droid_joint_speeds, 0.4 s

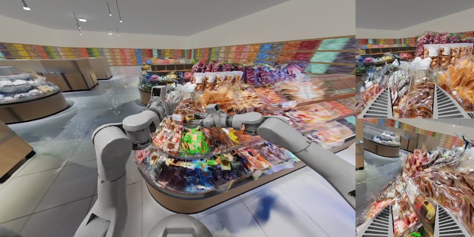R joints -38 -60 -14 -127 47 -37 15, 617 -78 1184, 67 64 -37, 73 -65 21, 79. L joints 42 4 16 -157 -31 77 32, 591 56 1337, 97 -23 -10, -23 -97 0, 78. Base. Camera 53 25 1551, 84 -1 -55, 0 -100 1

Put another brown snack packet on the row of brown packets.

[0.04, -0.04, -0.16, 0.16, -0.16, 0.20, 0.27, 0.33, 0.00, 0.00, 0.00, 0.00, 0.00, 0.00, 0.00, 0.34, 0.000, 0.000, 0.000]
